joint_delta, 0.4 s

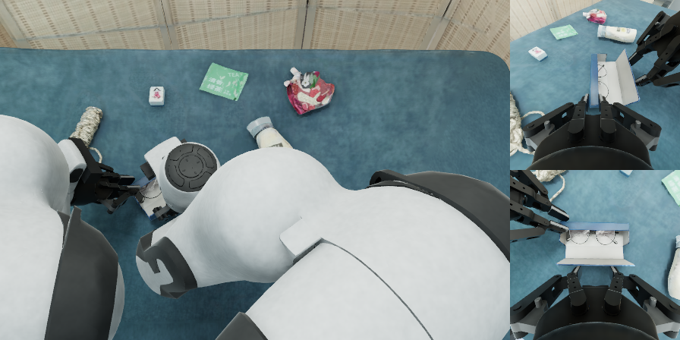R joints 36 23 -1 -138 3 177 -48, 462 71 60, 24 16 -96, 58 -82 0, 55. L joints -48 30 50 -139 -100 126 93, 505 195 55, 33 -55 -77, -82 -56 5, 19. Camera 128 -59 887, 44 -1 -90, -3 -100 0

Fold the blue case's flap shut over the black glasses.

R507546493616494353507499 L498501493494454516541481
